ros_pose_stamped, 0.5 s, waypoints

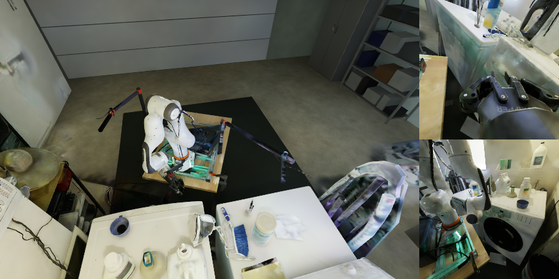R 281 98 -46, 46 78 -42, 88 -32 36, 35. Camera 948 446 1206, -69 -16 -71, -22 97 0
pose: {position: {x: 0.2810, y: 0.0980, z: -0.0460}, orientation: {x: -0.632, y: -0.559, z: -0.510, w: 0.167}}
gripper: {position: 0.0352}

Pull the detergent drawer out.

pose: {position: {x: 0.3331, y: 0.1227, z: -0.0862}, orientation: {x: -0.620, y: -0.576, z: -0.510, w: 0.153}}
gripper: {position: 0.0303}
